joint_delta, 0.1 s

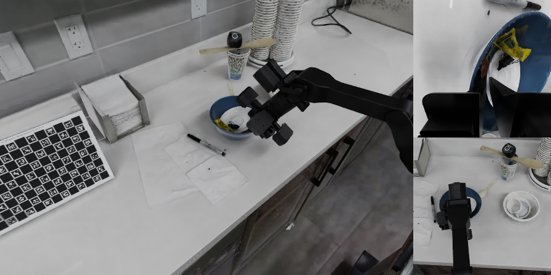R joints 11 134 128 -54 -1 -93, 563 106 47, 48 10 -87, 85 21 49, 3. Camera 210 570 605, 53 -43 -74, -62 -78 1

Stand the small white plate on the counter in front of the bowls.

R502404299707498504497
